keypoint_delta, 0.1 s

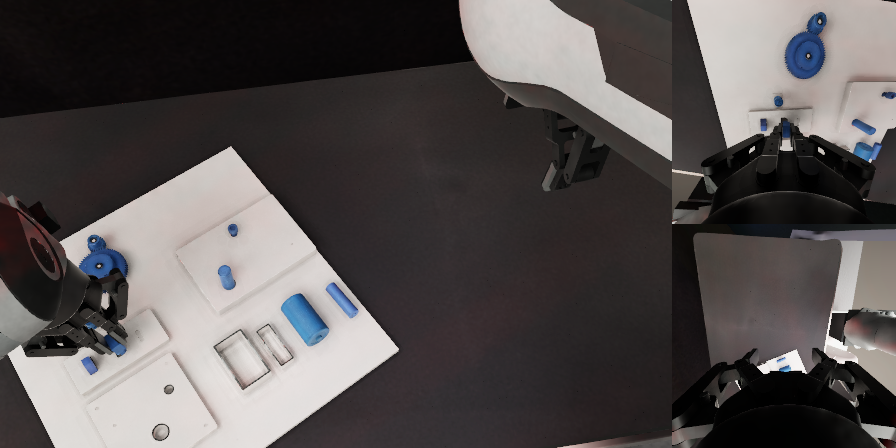R 173 482 381, 1 100 2, 23 2 -97, 85. L -267 746 304, 23 97 -1, 79 -18 58, 11. Camera 797, 0 85 52, 100 0 0

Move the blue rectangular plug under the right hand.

R500500500499500504501500496 L499506500491502494509498507
